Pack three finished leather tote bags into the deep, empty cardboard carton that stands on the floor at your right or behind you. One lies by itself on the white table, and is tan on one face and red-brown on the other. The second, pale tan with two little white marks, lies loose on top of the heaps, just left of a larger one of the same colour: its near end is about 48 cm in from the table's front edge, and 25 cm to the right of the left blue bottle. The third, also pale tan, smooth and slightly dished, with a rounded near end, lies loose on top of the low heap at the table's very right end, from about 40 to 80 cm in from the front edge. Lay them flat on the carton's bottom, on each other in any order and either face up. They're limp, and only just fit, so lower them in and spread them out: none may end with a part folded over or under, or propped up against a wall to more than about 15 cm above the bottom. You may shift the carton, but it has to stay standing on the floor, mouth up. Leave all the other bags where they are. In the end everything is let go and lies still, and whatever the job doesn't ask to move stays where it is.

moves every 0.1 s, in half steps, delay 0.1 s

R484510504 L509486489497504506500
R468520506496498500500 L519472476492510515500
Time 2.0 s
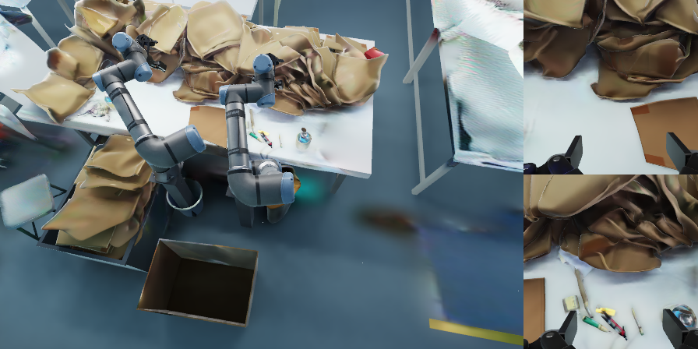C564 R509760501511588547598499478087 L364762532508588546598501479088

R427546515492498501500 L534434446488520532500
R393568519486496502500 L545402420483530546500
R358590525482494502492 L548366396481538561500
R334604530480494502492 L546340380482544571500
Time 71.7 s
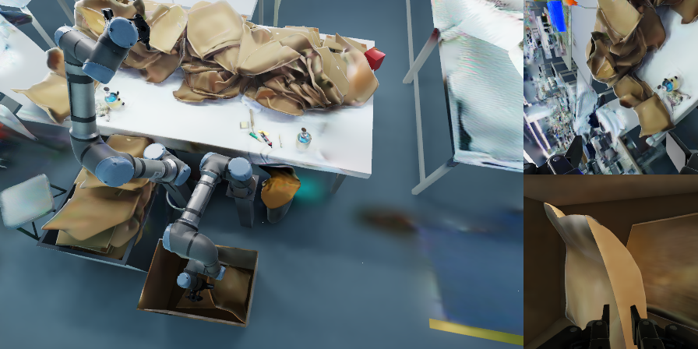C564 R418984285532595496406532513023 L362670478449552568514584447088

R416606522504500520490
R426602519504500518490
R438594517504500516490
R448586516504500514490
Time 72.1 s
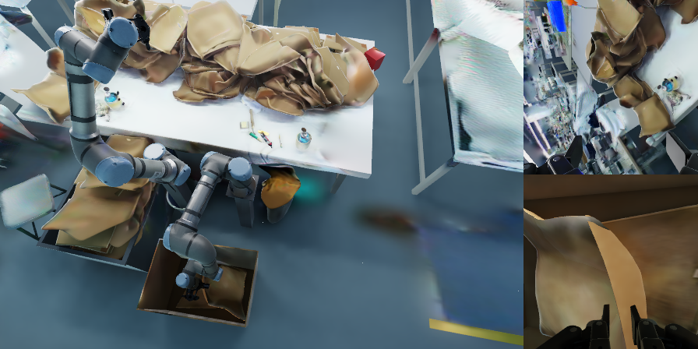C564 R408997287524597497404524514023 L362670478449552568514584447088

R463562514503500510490
R475542513503500508490
R487526510
R493514509
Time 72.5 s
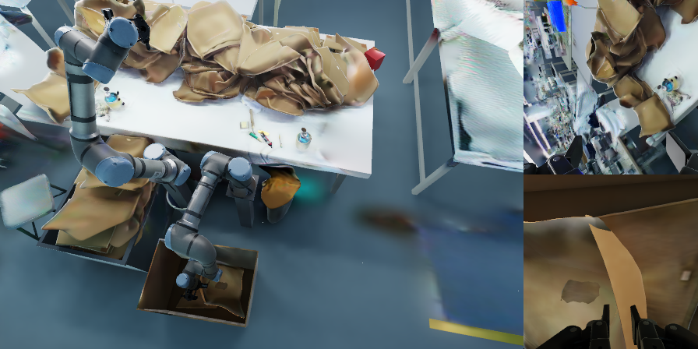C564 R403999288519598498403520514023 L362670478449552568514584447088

R497510506
R497506506
R498504504
R498502504
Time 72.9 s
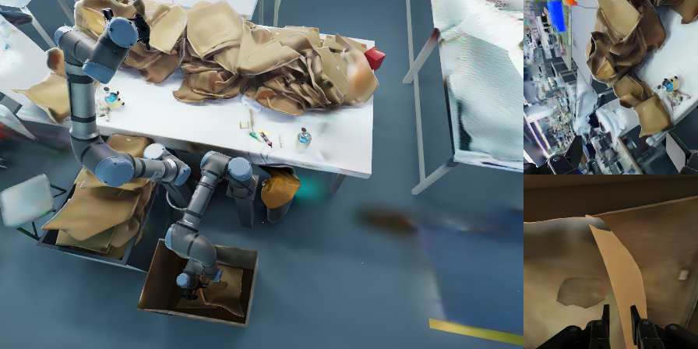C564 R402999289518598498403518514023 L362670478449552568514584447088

hold
hold
hold
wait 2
R502500500498500500540
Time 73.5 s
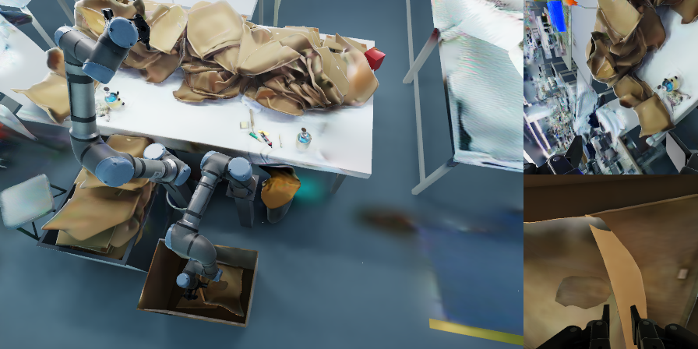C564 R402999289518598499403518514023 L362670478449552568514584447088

R502500500498500500540
R502500498498500500540
R502500498500500500540
R502500498500500500537
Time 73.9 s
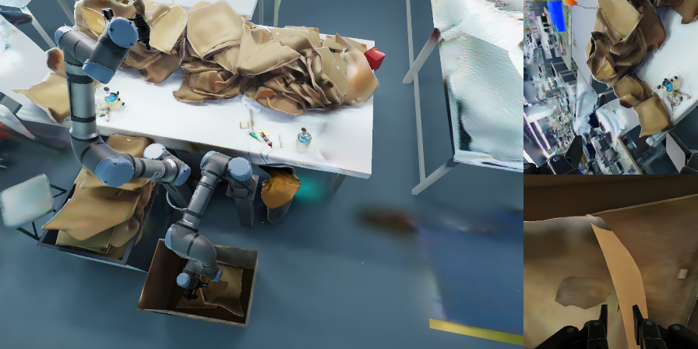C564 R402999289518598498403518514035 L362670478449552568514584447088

R502500500500500500521
R500500500500500500506
hold
hold
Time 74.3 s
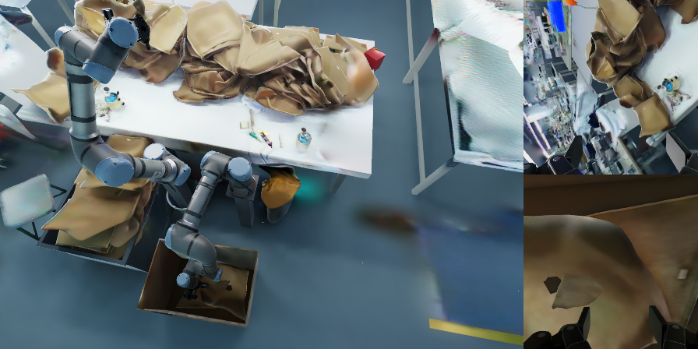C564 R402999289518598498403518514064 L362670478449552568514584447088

hold
hold
hold
hold
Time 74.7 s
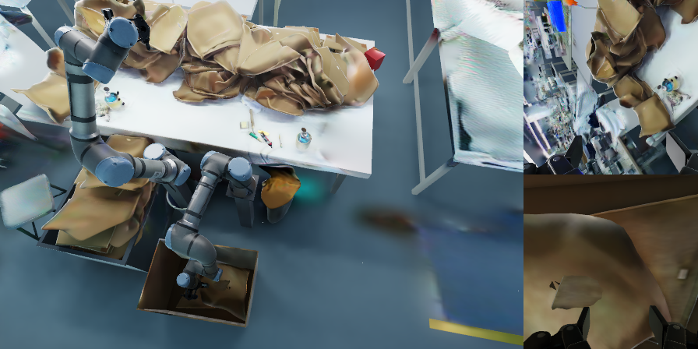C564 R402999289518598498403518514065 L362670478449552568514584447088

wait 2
R496480498
R492460497500498504500
R485422496501500508500
R479386494501500512500
R483358490502500514500
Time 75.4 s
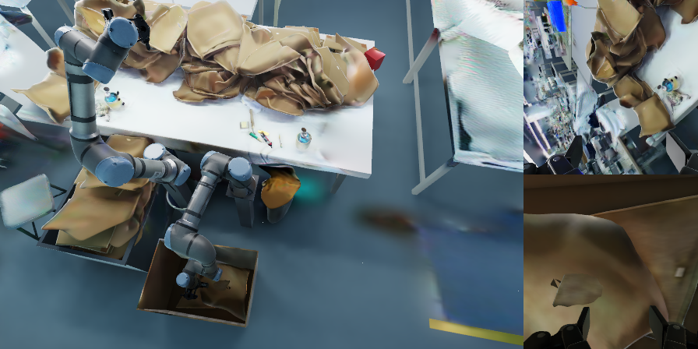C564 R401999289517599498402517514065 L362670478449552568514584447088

R484338488502500516500
R494312483502500514500
R502292480499500510500
R510276483499500508500
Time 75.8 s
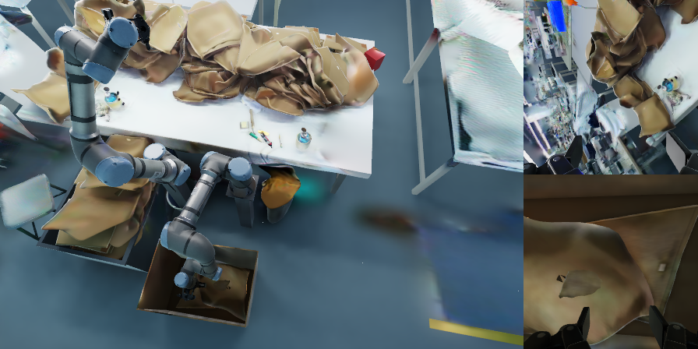C564 R400983288511599499402511514065 L362670478449552568514584447088

R519266488499500506500
R524262497
R529260505501500506500
R529260505
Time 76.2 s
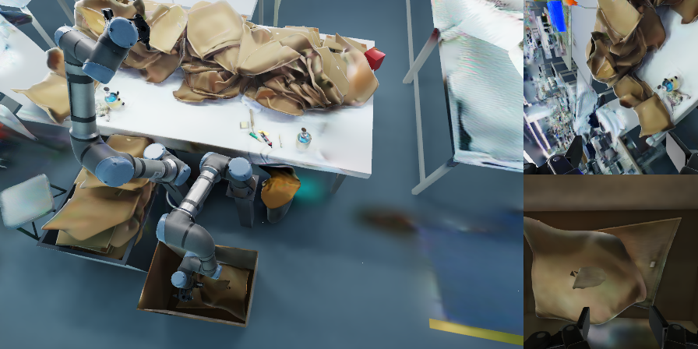C564 R401956286509600499401509514065 L362670478449552568514584447088

R527262503501500506500
R524262497
R521262493501500506500
R519260492
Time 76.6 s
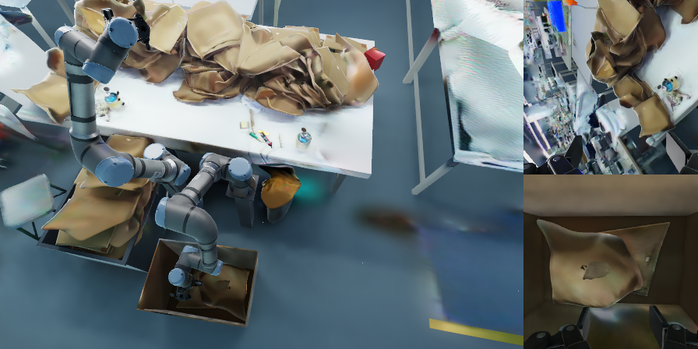C564 R404928286507600499401507514065 L362670478449552568514584447088

R517258490501500506500
R518258496501500506500
R518258502501500506500
R520266512501500506500
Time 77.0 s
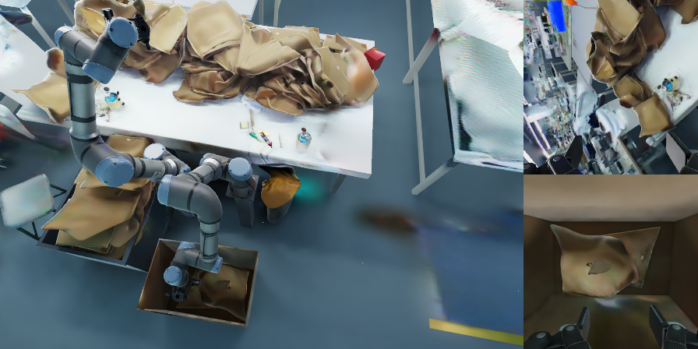C564 R407899284504600499401504514065 L362670478449552568514584447088

R523274521
R521310524
R517346526500502504500
R513396521
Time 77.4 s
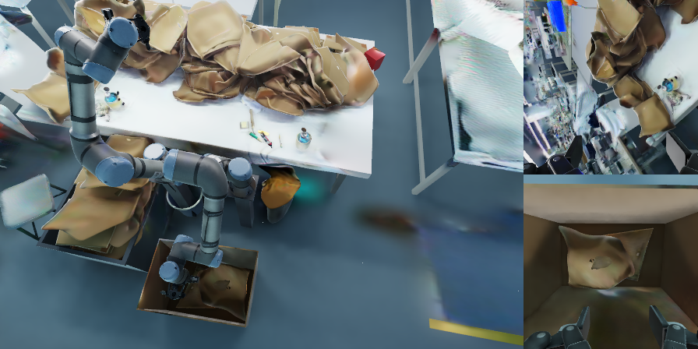C564 R409872286502600500401502514065 L362670478449552568514584447088

R508436515
R505466509
R503484506
R500494502
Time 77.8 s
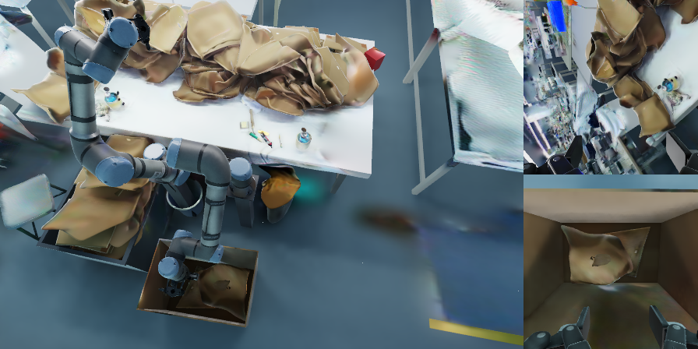C564 R410862288501600500401501514065 L362670478449552568514584447088

hold
R500504498
R500506498
R500506498
R500506498
R500504498
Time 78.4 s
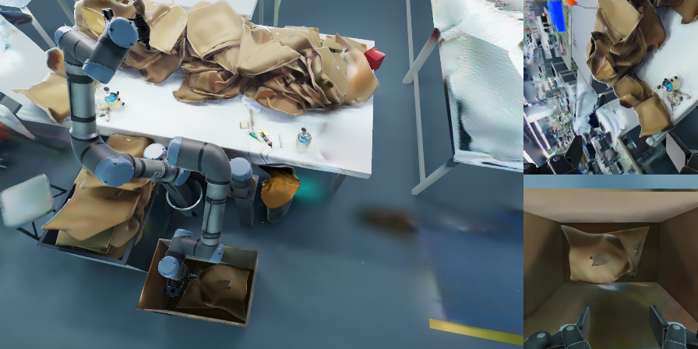C564 R410861288501600500401501514065 L362670478449552568514584447088

hold
hold
hold
hold
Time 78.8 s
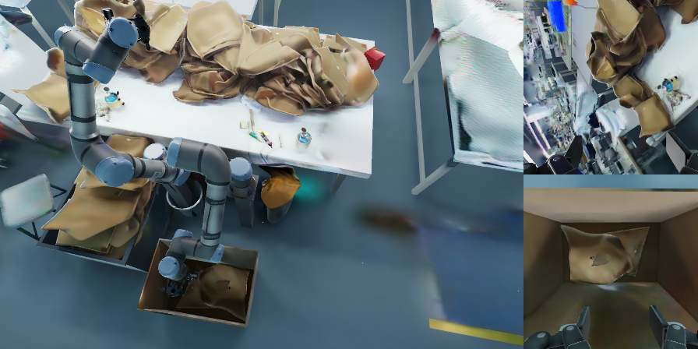C564 R410862288501600500401501514065 L362670478449552568514584447088

hold
R515490508500496500500
R532482518
R573464542500488498500
R610448565502482498500
R656428590502476498505
R690412610504470498505
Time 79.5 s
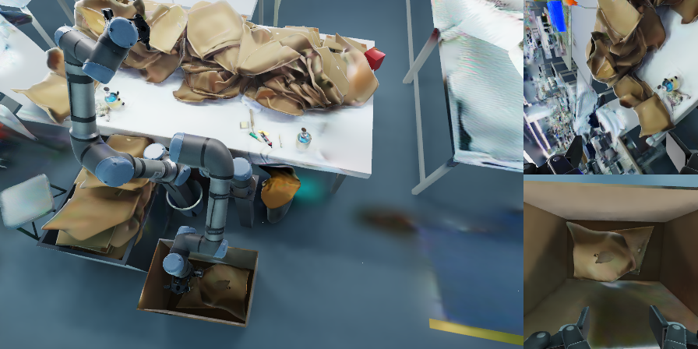C564 R418858292502600500401502510065 L362670478449552568514584447088

R714402624504468498505
R727398634503466496505
R734394639503464496500
R737394643503464496500
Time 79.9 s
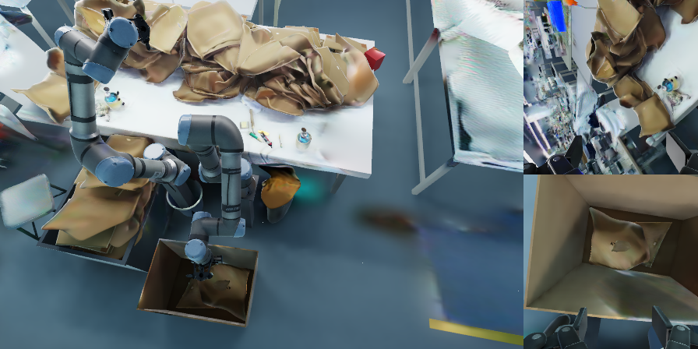C564 R443846305503600501400503497070 L362670478449552568514584447088

R737394643503462496500
R735394645505462495500
R733392648506462497500
R731392650506464497500
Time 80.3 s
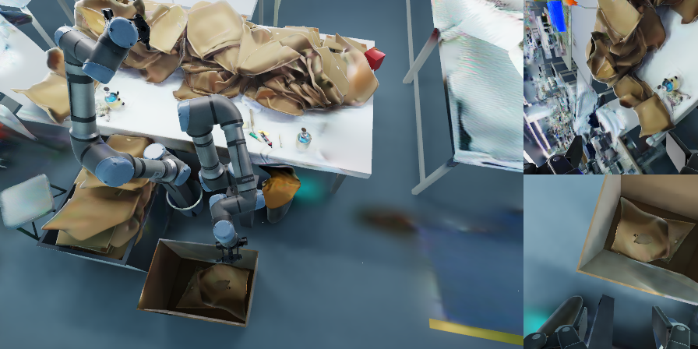C564 R472833321505600503402505482070 L362670478449552568514584447088

R730392652504464498500
R726392656504464498500
R719390663503464496500
R712392672503462496500
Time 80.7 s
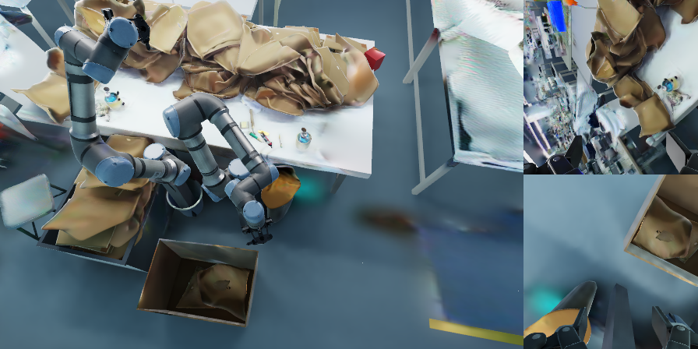C564 R500820339505600505406507467070 L362670478449552568514584447088

R700398688503462496500
R689402699503462496500
R669410716503462496500
R650418730503462496500
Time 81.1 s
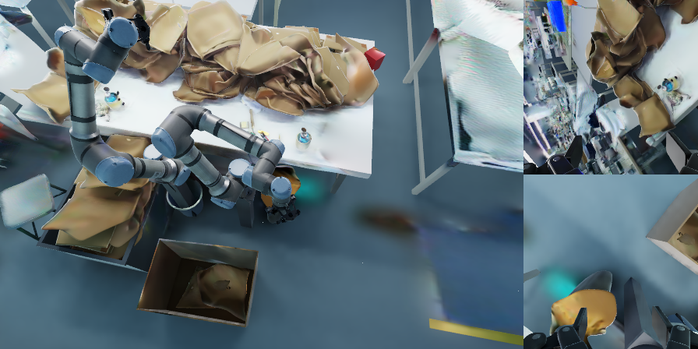C564 R526807360506600508412509453070 L362670478449552568514584447088

R624428745503462496500
R601438760504460498500
R568448770504460498500
R541456777504460498500
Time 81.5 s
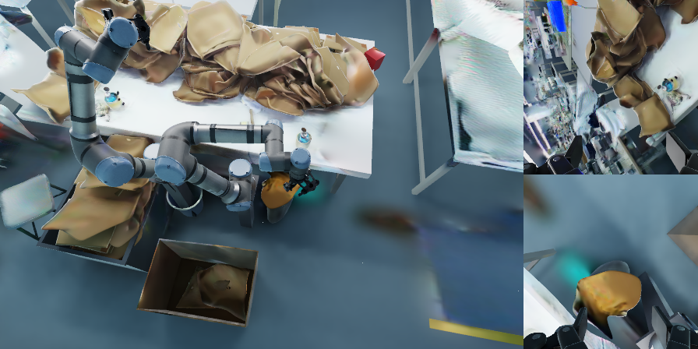C564 R543798388506599510421511439070 L362670478449552568514584447088

R505464779503460496500
R477470781503460496500
R442474775503460496500
R415476770503460496500
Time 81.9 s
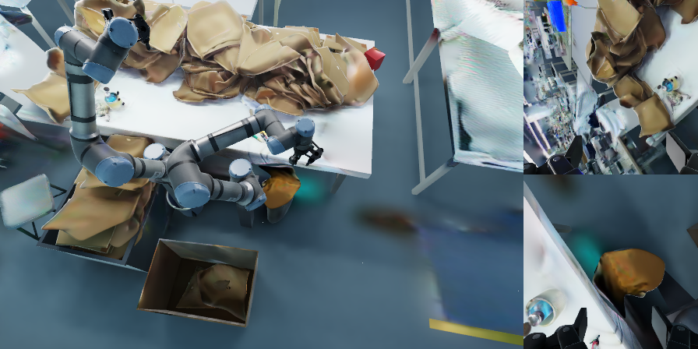C564 R546794422506599513433513427070 L362670478449552568514584447088

R384476758503460496500
R358476746503460496500
R332478731503460496500
R313478720503460496500
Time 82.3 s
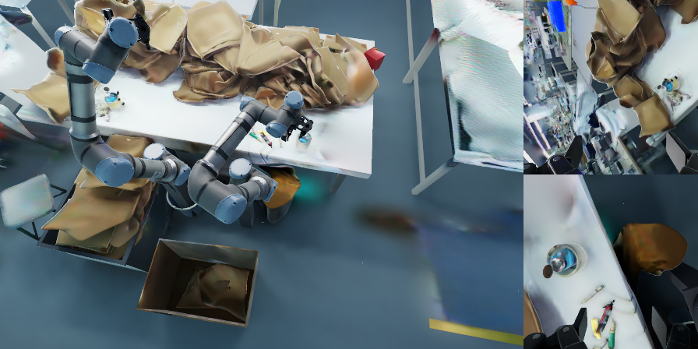C564 R534791454505599515446515417070 L362670478449552568514584447088

R293478706503460496500
R280478695503460496500
R271480688503460496500
R264480683505460495500
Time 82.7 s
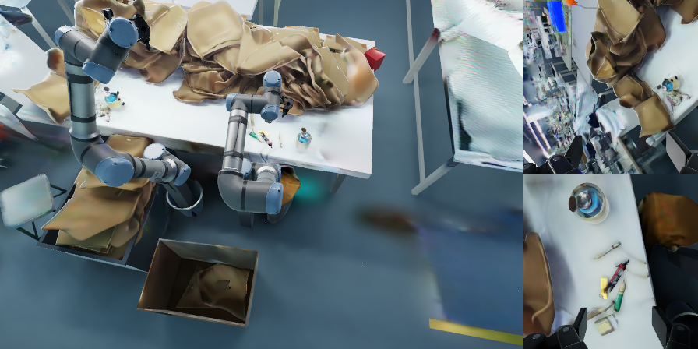C564 R511788480504598517461517409070 L362670478449552568514584447088

R257480678505462495500
R255480674507462495500
R250482671511466495500
R250482669515470494500
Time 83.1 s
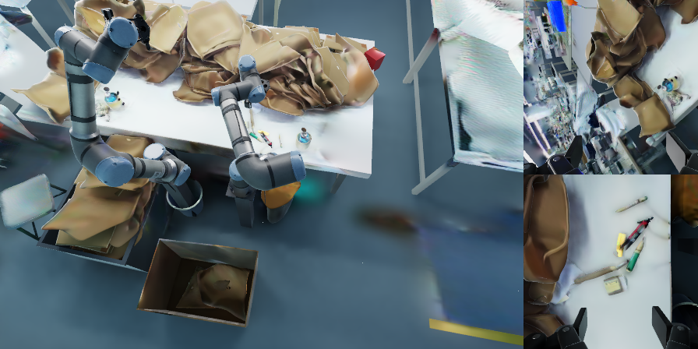C564 R483785502503598520477520405070 L362670478449552568514584447088

R248484667519474494500
R248486667522478495500
R246486667526480495500
R246488667530482496500
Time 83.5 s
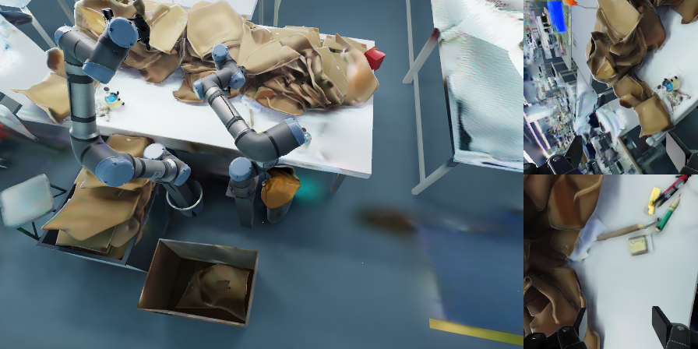C564 R453783523503596527489527404070 L362670478449552568514584447088

R246488665532486496500
R246490665536488498500
R245490663540492497500
R245492663542494497500
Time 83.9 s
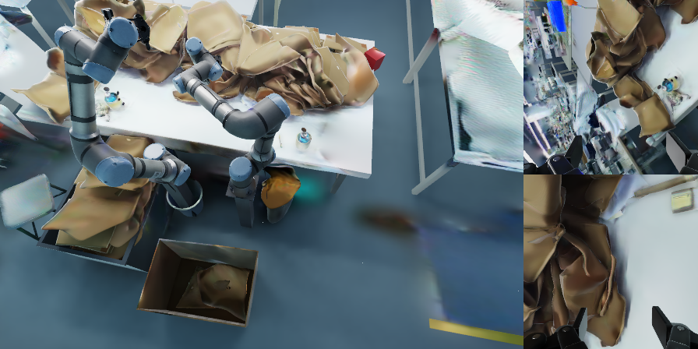C564 R423782543502592539495540408070 L362670478449552568514584447088

R245492663544496499500
R245492663544496499500
R245492661544496499500
R247492661546496499500
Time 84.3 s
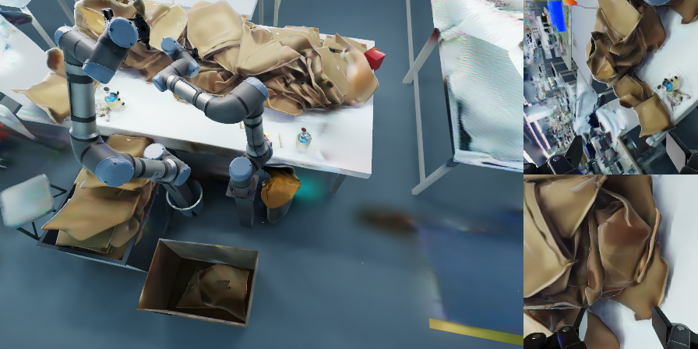C564 R393780563502583555498555417070 L362670478449552568514584447088

R247494661546498499500
R247494661546498499500
R264494651542498499500
R283496639540498499500
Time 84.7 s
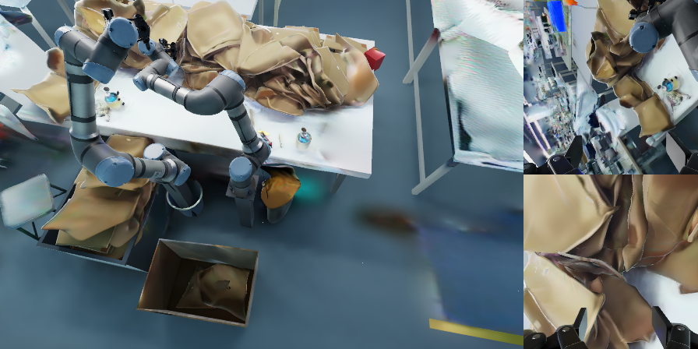C564 R362779583501571570499570429070 L362670478449552568514584447088

R326498609532498498500
R363498587526498499500
R410500555516498500500
R445500533510500499500
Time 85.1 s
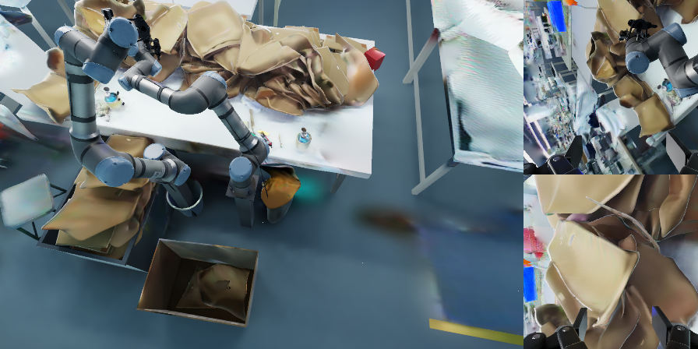C564 R340779598501561580500580439070 L362670478449552568514584447088

R472500517
R487502508
R494502503
R496502500
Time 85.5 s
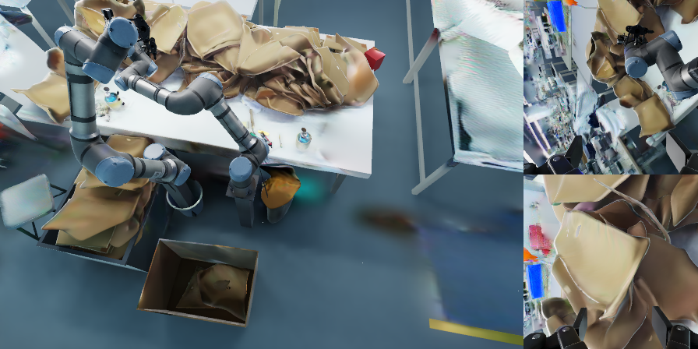C564 R335778601501558581500581442070 L362670478449552568514584447088

hold
hold
hold
hold
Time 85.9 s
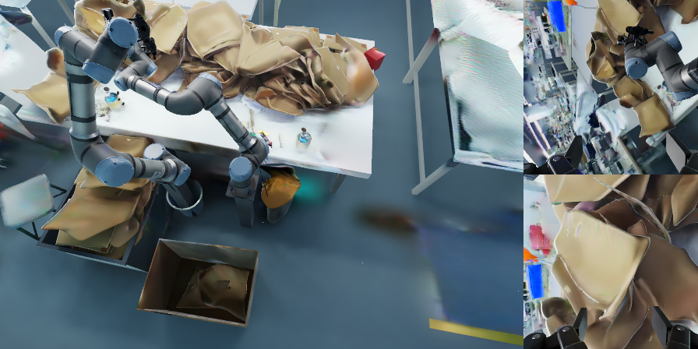C564 R334779601501558582501582442070 L362670478449552568514584447088

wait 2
R499514510504502503500
R496528521511504505500
R491560543523508509500
R487590562532512512500
R483612577540516513500
R484626586546518517500
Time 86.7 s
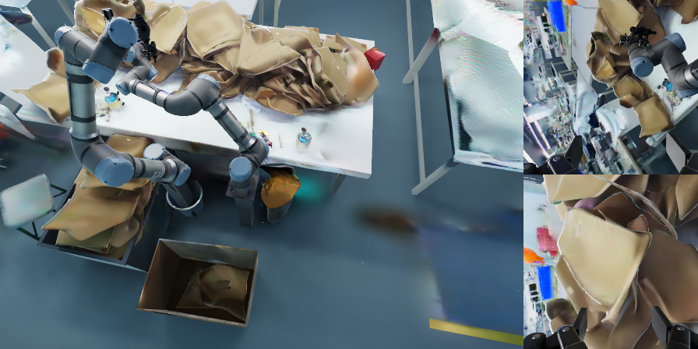C564 R333784605501551586496586449070 L362670478449552568514584447088

R487618590542518515500
R491606590538516514500
R498584585527512509500
R502566582519508506500
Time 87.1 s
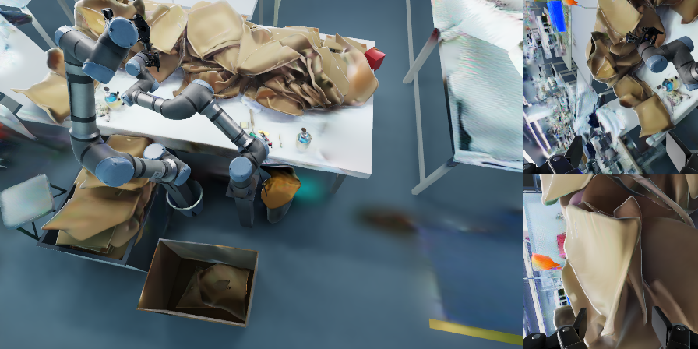C564 R330798615505536593488593465070 L362670478449552568514584447088

R506550582510504503500
R508538582506502501500
R509530577
R509526573
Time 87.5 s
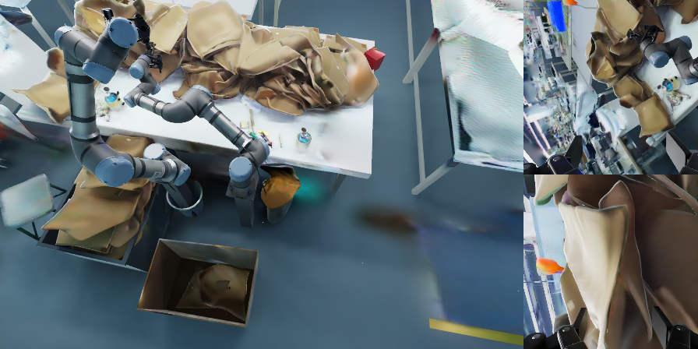C564 R330805625507530595485595471070 L362670478449552568514584447088

R506520554
R506514536
R505508522
R503504512
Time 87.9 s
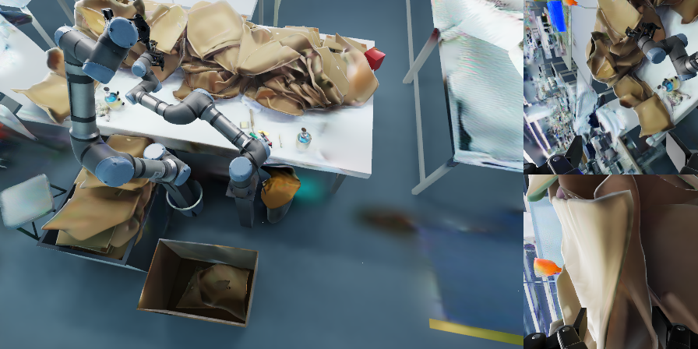C564 R331808632507530595485595471070 L362670478449552568514584447088

R503502508
R502502504
R502502504
hold
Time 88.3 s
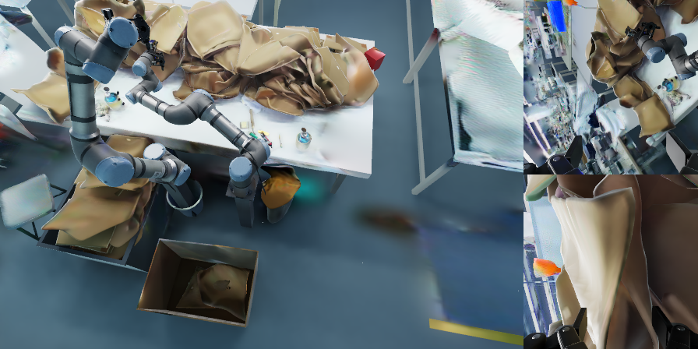C564 R331808633507530595485595471070 L362670478449552568514584447088

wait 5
R500500498
hold
hold
hold
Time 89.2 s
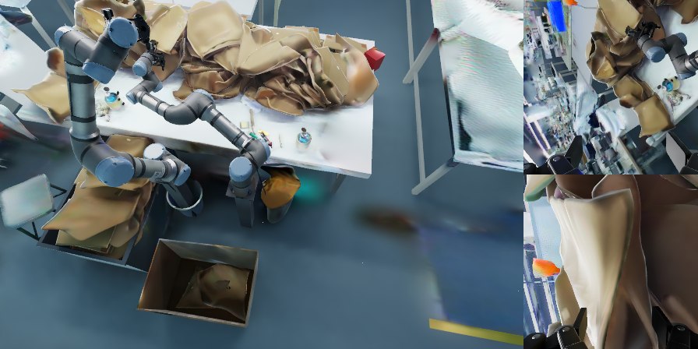C564 R331809633507530595486595471070 L362670478449552568514584447088

hold
R500496500
hold
hold
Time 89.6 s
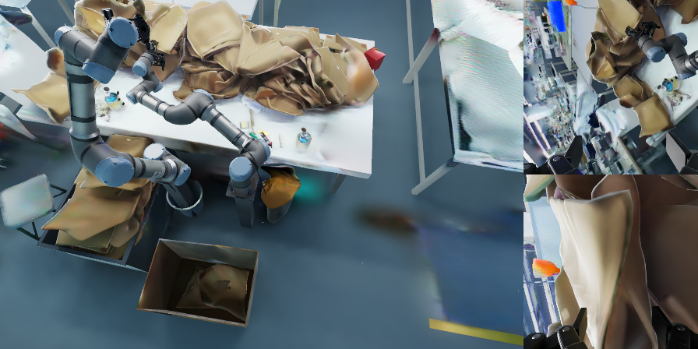C564 R331808633507530595485595471070 L362670478449552568514584447088

R498506500
R498508500
R498508500
R500508500
R500512500
R500510500
R500510500
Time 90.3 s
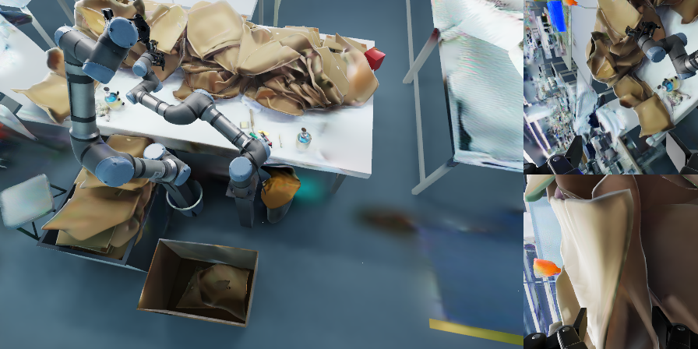C564 R331808633507530595485595472070 L362670478449552568514584447088

R500510500
R500506500
hold
hold
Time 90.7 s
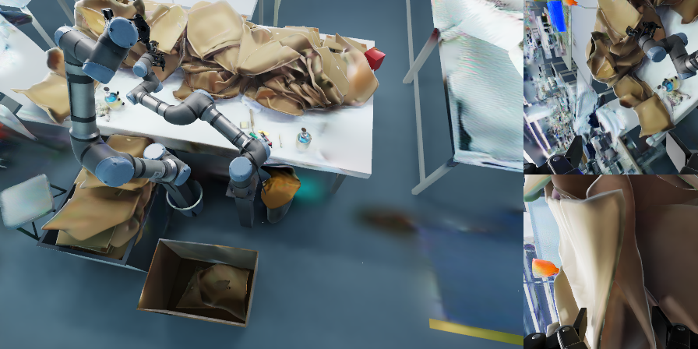C564 R331809633507530595485595471070 L362670478449552568514584447088

hold
hold
hold
hold
hold
hold
hold
hold
hold
hold
hold
hold
hold
hold
hold
hold
R500500500
hold
hold
hold
hold
R500502500
R500500500
hold
hold
hold
hold
hold
hold
hold
hold
hold
hold
hold
hold
hold
hold
hold
hold
R500502500
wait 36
R499504488
R499508474
R497510458
R496508446
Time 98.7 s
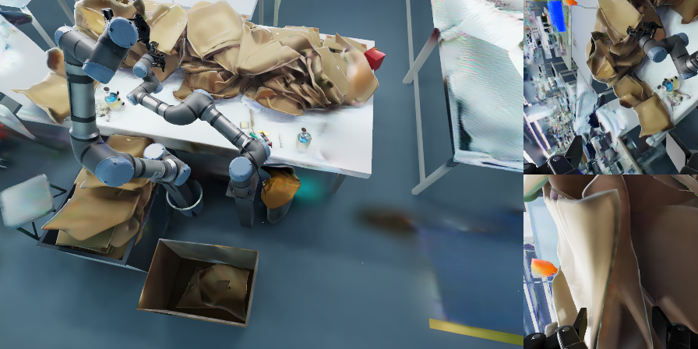C564 R331811632507530595485595471070 L362670478449552568514584447088

R497508438
R496508434
R496508434
R496508436
